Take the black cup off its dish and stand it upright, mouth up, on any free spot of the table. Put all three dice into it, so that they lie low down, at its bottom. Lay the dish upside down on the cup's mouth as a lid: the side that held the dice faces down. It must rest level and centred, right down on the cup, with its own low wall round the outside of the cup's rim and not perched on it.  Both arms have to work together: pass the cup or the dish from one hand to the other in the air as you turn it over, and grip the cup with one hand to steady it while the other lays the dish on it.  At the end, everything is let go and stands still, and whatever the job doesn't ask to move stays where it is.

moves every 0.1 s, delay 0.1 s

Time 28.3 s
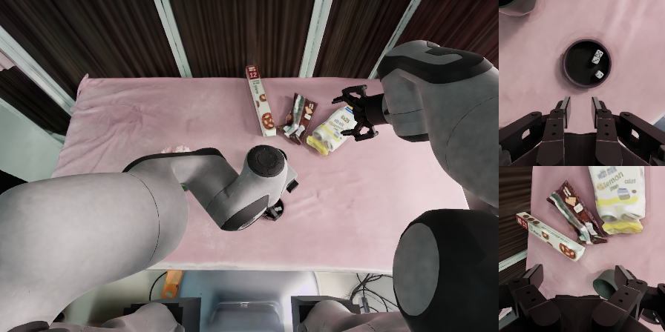C566 R560664361446576535532558425085e556552247 L504693302498600500566502425026e442553242

R504506504 L512513501
R503507503 L511513501
R503507502 L510511502
R503507502 L509509503
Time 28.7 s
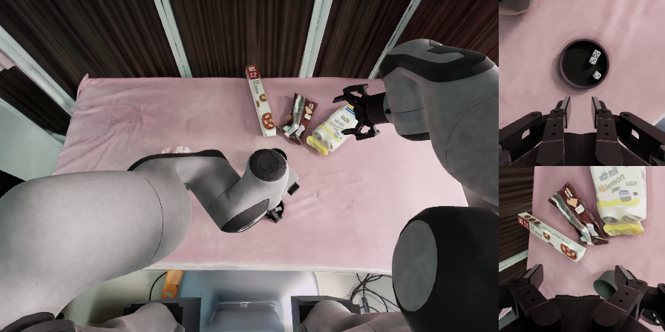C566 R561663362445576535533558425085e556553248 L505694301498600500565502424026e442553244

R503507502 L509507504
R502505502 L509506504
R500503502 L508505503
L506504502
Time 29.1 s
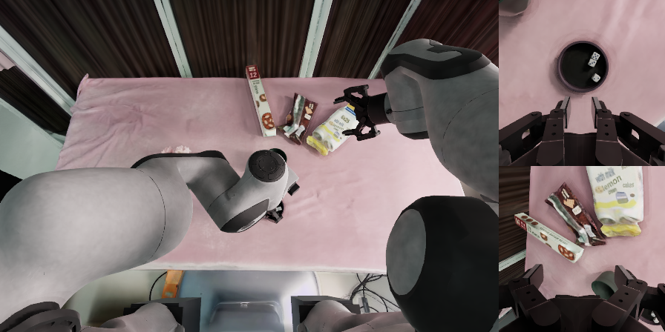C566 R562665362445576534533557425085e555553250 L506696301499600500566501425026e442554246

L505502502
R498498500 L504499503
R499498499 L503498503
L501498502
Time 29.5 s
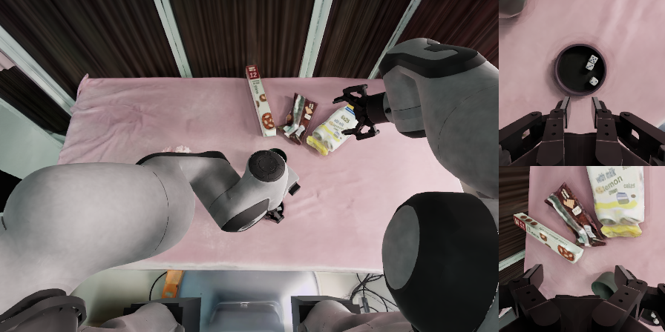C566 R561665363445577533533557425085e555554251 L507697302500600500566499425026e442555247

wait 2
L498500499
L498500499
L498500499
L498500499
L498500499
L498500499
hold
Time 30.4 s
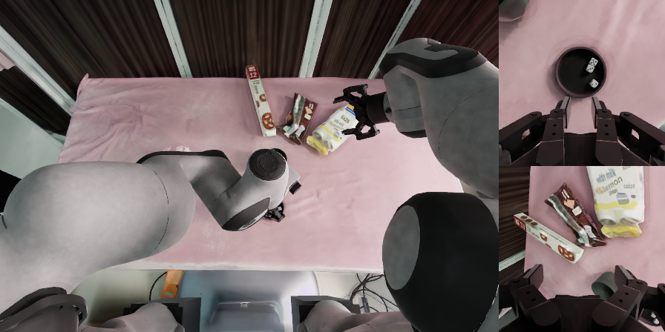C566 R561665363445576533533557425085e555554250 L508697302501600500566499425026e442555247

hold
hold
R500501498
R500501498
R500501498 L501500501500496500540
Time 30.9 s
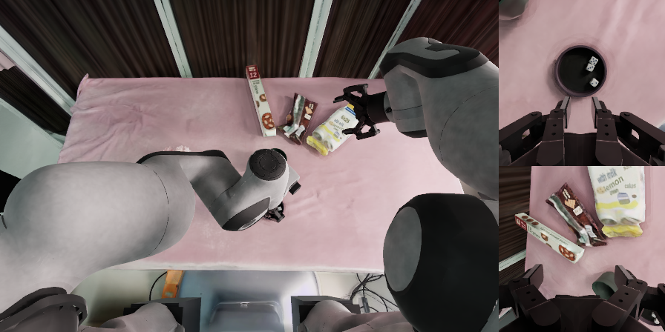C566 R561665363445576534533557425085e555553250 L507697302500600500566499425026e442555247

L501501501500492499540
L502503503499485499540
L504505504499480497538
L506507505499476496529
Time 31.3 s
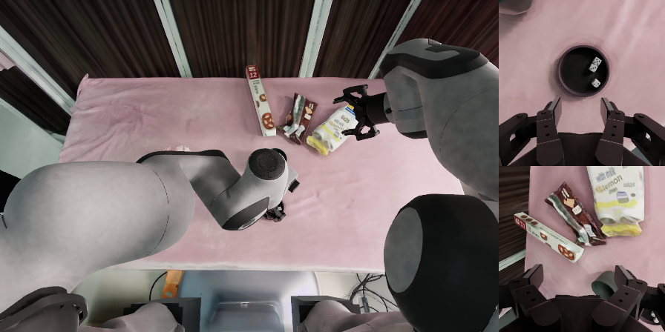C566 R561665362445576533533557425085e555553250 L507697302500600500574500433056e442555248

L509509506499474495520
L511510507499473494510
L512510507499472494500
L512510507498472494500
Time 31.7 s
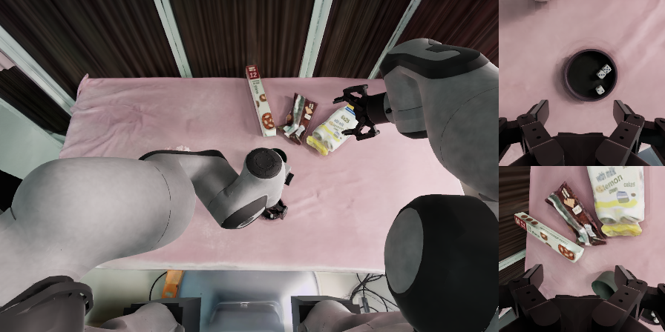C566 R561665362445576534533557425085e555553250 L507699304502600500589498454076e443556250

L513509507498472493500
L513509507498472493500
L513509507499472493500
L512509507499472494500
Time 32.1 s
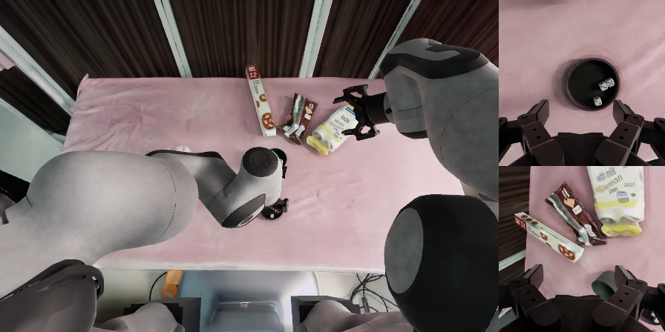C566 R561665362445576534533557425085e555553250 L508701305505600499597495477076e444557252

L512509507499472494500
L512511507499475494500
L511514507499478494500
L510516506499485495500
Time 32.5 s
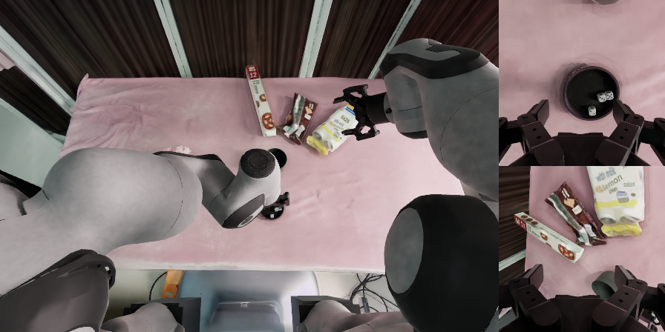C566 R561665362445576534533557425085e555553250 L509703307508600501600492502076e445558254

L509516504500490496500
L508512503500494496500
L507507502500496497500
L506503503501498497500
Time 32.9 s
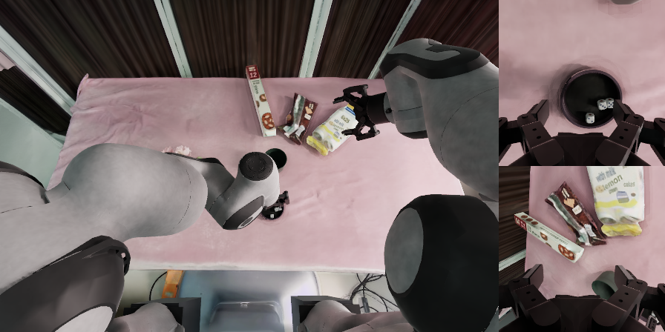C566 R561665362445576534533557425085e555553250 L509707307509600500599491511076e447560257

L506501504501498497500
L506503505501498497500
L507506504501498497500
L507509505501498497500
L508512504501499497500
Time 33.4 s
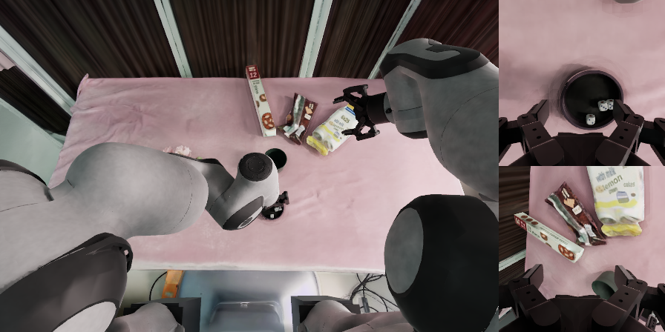C566 R561665362445576534533557425085e555553250 L509709307510600500599490512076e448561258

L508513505501499497500
L508512505
L507509505
L507506505
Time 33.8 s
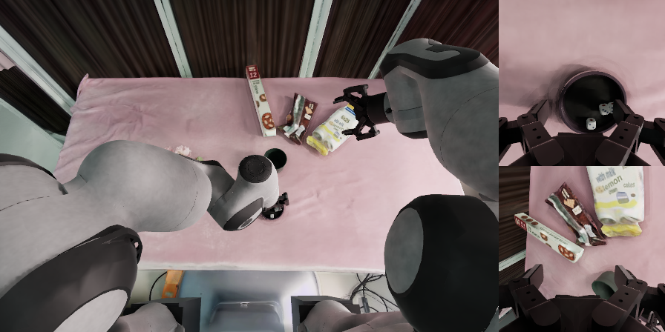C566 R561665362445576534533557425085e555553250 L510712307510599500599490512076e449562260

L507503505
L506502505
L506502504501499498493
L505501504501499498493
L504501503501499498488
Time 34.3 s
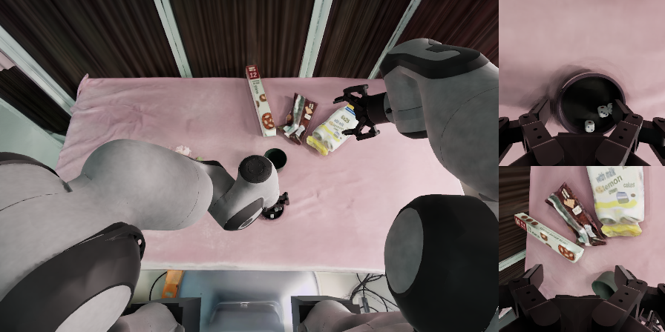C566 R561665362445576534533557425085e555553250 L511711307511599501599489512069e449562260

L502501501500499499493
L501501501500499499488
L500501500500499500493
L500501499500499500487
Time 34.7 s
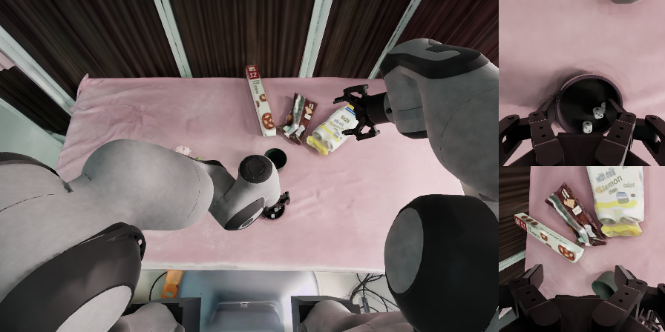C566 R561665362445576534533557425085e555553250 L511711308512599502598488513054e449562260

L500501499499500500493
L500501498499500500495
L500501498
L499498497
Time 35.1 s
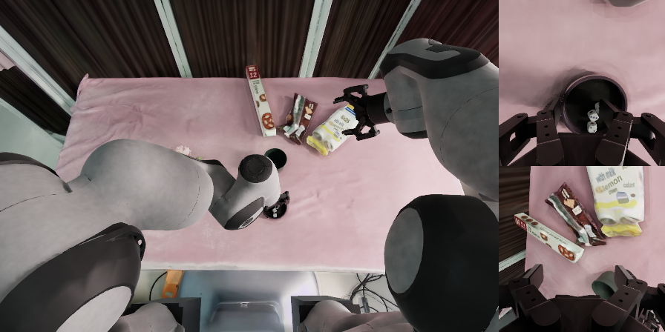C566 R561665362445576534533557425085e555553250 L511711308512599502598488513047e449562260

L499495497
L500487495
L500480493
L504473488499500503500
L507467484499500506500
